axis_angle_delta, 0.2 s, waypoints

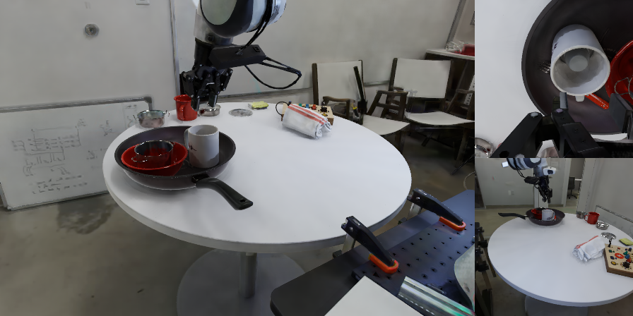R 632 164 172, 25 4 -97, -19 98 -1, 48. Camera -36 470 399, 76 -46 -46, -51 -86 2

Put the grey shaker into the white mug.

position: -3.0 -0.7 4.8; rotation: 0.10 0.87 0.48 1.8; gripper: 8.8
